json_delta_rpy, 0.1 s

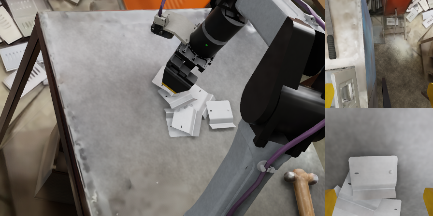R 373 -418 47, -3 7 -100, 76 -65 -7, 88. L 272 360 314, 45 2 -89, 3 -100 0, 93. Camera -5 1 714, 36 -45 -82, -18 -89 41

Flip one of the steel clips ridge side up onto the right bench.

{"right": {"position": {"x": -1.2, "y": -1.1, "z": -0.7}, "grip": 0.94}}
